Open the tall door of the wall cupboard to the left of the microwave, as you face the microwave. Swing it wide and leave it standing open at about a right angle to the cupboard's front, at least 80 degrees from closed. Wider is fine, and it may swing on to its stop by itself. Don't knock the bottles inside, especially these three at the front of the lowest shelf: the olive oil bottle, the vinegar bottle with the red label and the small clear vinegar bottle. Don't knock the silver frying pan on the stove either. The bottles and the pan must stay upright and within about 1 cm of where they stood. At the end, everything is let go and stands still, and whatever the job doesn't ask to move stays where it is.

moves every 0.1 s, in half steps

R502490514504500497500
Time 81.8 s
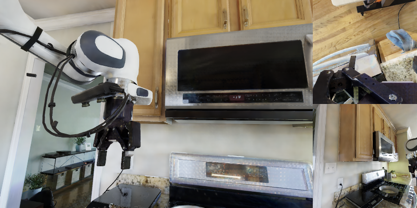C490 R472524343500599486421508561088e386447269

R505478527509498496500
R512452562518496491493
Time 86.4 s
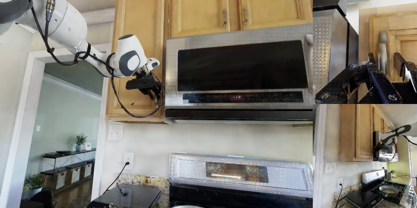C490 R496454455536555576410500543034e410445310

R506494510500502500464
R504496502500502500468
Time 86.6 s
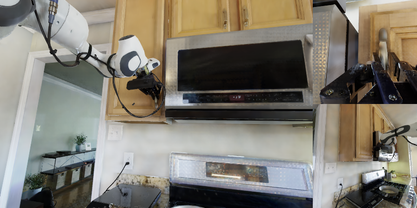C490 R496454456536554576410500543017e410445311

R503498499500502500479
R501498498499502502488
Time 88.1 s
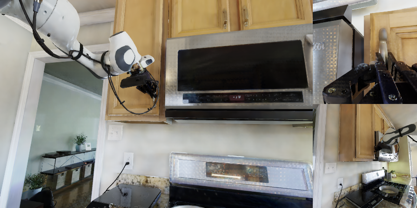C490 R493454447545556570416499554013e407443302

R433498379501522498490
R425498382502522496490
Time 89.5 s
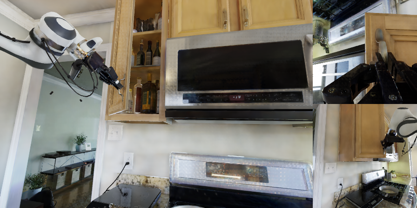C490 R454453410568558546445498584013e376449271

R397498460501522489490
R402498464501522489490
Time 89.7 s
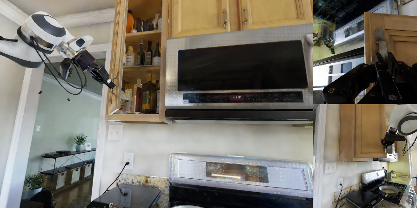C490 R447453407570557542450498586013e373451269

R401498471500524491490
R402498478500524491490
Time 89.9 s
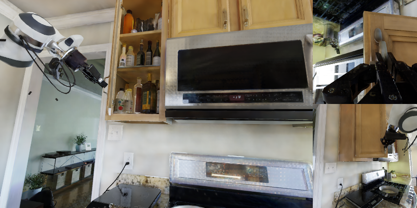C490 R439453406573557539454498589013e369453268

R407500481499526493490
R408500488499526493490
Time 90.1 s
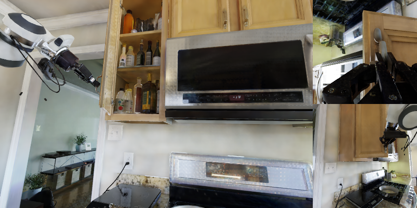C490 R432453405575556535459498591013e367454269

R408500492498526495490
R411500496498526495490
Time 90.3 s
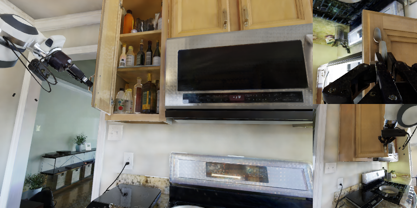C490 R424453404578555531465498594013e364454271

R410500502497526496490
R410500506496528498490
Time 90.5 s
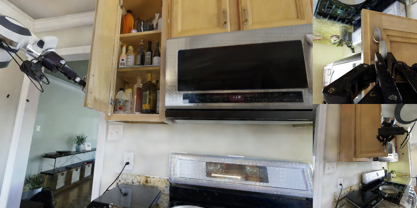C490 R417453405580554526470498595013e362455274

R411500507496528498490
R411500514496528500490
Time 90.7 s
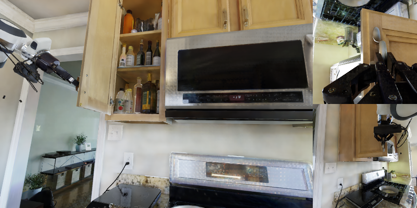C490 R410453406581554522476498597013e361454278

R410500520496528500490
R411500523496526500490
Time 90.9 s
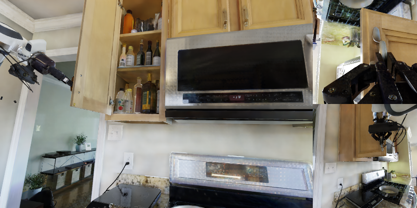C490 R404453408583554517482498598012e359454284

R428500520496522500490
R444500514495518502490
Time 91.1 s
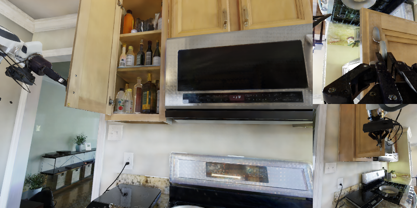C490 R398453410584554512487498599012e358455290

R467500508495512502520
R481500502495508502520
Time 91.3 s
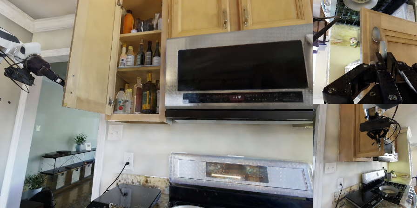C490 R396453410584554510489498599017e357455293

R490500497496504500519
R496508500496502500510
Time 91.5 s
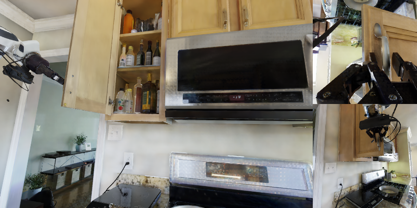C490 R395451410584554510490497599032e357455294

R501516503495502502500
R503520504493502501500
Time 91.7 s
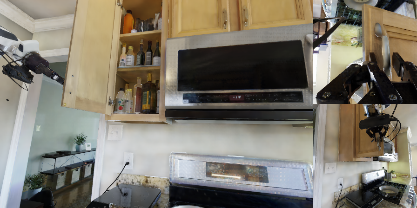C490 R395451410584554510490498599032e357455294

R504520504495502502500
R503514504
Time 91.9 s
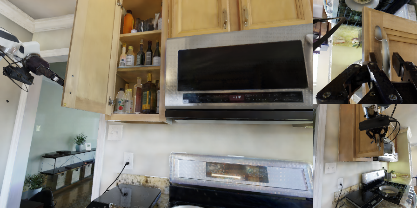C490 R395453410583554509491499600032e357455295

R502506501
hold
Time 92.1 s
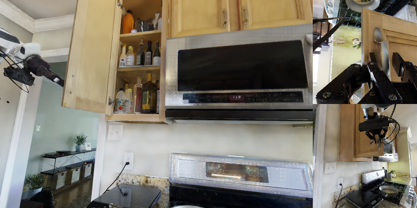C490 R395453410583555508491499600032e357455295

hold
R478484496
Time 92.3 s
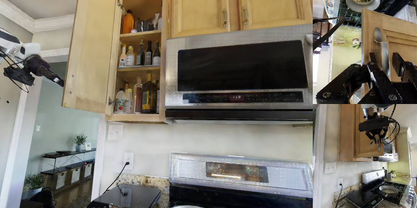C490 R395453410583555508491500600032e357455295

R456468494
R425444485501494498512
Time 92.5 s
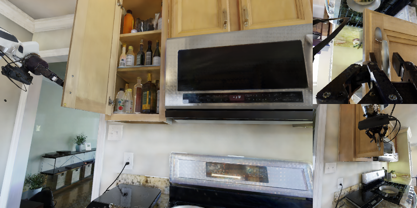C490 R392451410583555508491500600034e357455296

R405426475501488498512
R407412445501480498536
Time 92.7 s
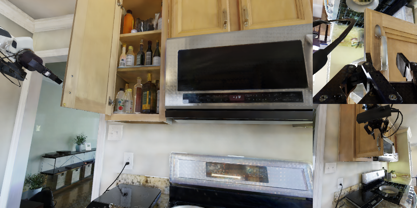C490 R385447408583555510487500599045e356456296

R416406418501474498528
R440410405503470499540
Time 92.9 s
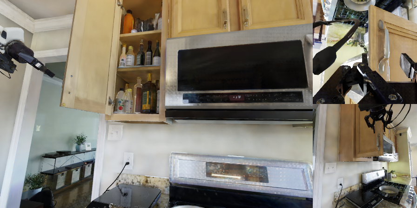C490 R379440403582555516481500598060e356456293

R459418399502470501532
R483446427502480501523
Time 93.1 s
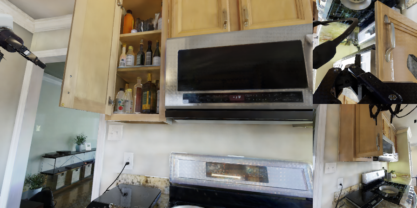C490 R375433396580555523473500596079e357455287

R499474457501490498513
R511498483
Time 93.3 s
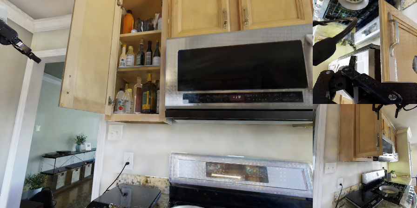C490 R374431393579556526470499595088e358455284

R514506494
R513506495
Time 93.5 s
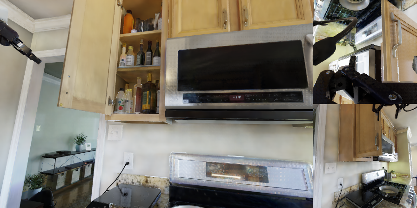C490 R374431393579556525470500595088e358455284

R512500495
R506498496
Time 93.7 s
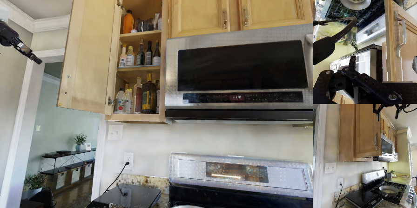C490 R375432392580555524471500596088e358455283

R504498497
hold
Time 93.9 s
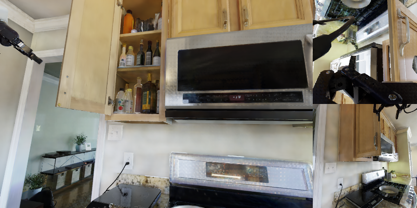C490 R375431392580554524471500596088e357456282

hold
hold
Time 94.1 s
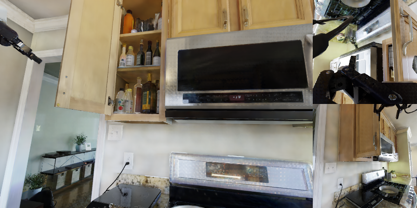C490 R375431392581554525471500596088e357456282

hold
hold
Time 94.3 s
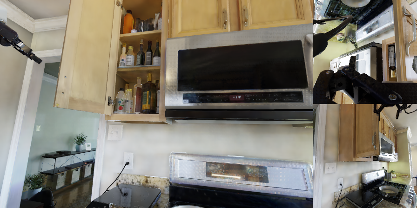C490 R375431392581554525471500596088e357456282

hold
hold
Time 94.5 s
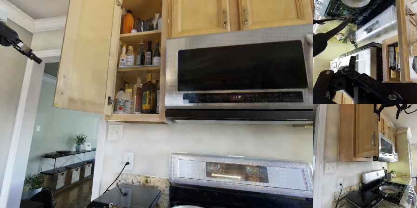C490 R375431392581554525471500596088e357456282

hold
hold
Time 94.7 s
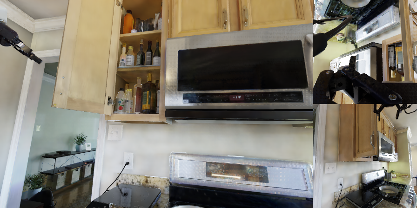C490 R375432392581554525471500596088e357456282

hold
hold
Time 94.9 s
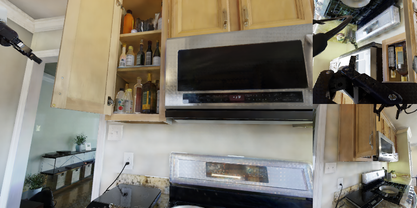C490 R375432392581554525471500596088e357456282

hold
hold
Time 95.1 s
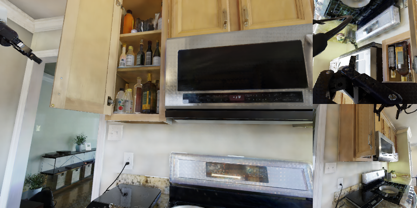C490 R375432392581554525471500596088e357456282

hold
hold
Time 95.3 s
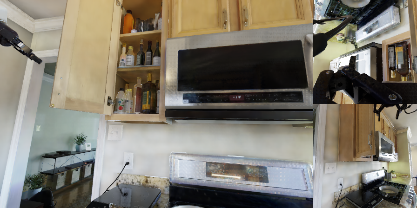C490 R376432392580554525471500596088e357456282

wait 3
R497498501
hold
hold
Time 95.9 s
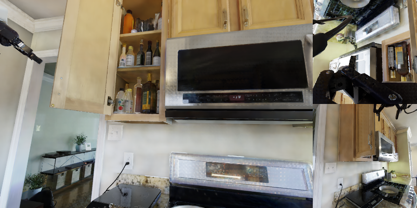C490 R376431392580554525470499595088e357456282

hold
hold
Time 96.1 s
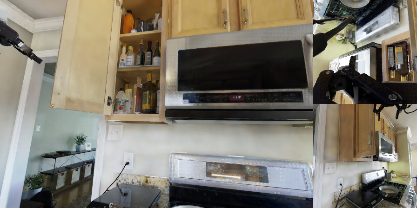C490 R375431392580554525470499595088e357456282

hold
hold
